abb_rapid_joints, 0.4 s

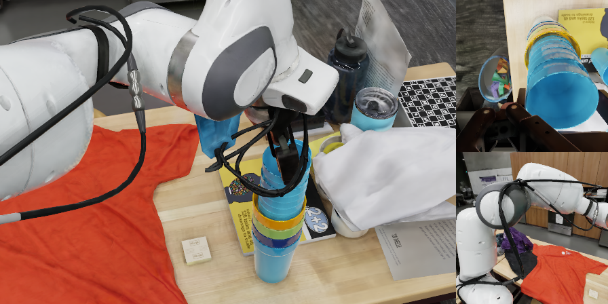R joints -5 9 -49 -107 -1 123 43, 513 373 332, 20 -3 -98, 10 99 -1, 74. Camera 284 -121 983, 18 62 -76, 96 -28 0
MoveAbsJ [-5.1,9.2,-48.7,-106.6,-1.5,123.1,42.9], vmax, fine, tool0;
g_MoveTo 73.6;

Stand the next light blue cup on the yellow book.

MoveAbsJ [-5.0,8.0,-48.8,-91.3,-2.2,107.3,42.5], vmax, fine, tool0;
g_MoveTo 34.2;
